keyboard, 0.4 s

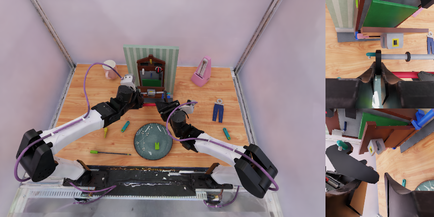R 1 708 432, -32 20 93, 34 94 -9, 30. L -89 713 468, 35 49 80, 92 -35 -18, 8. Camera 917, 2 86 50, 100 -2 0

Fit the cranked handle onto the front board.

L> a1 w1 q1 x8
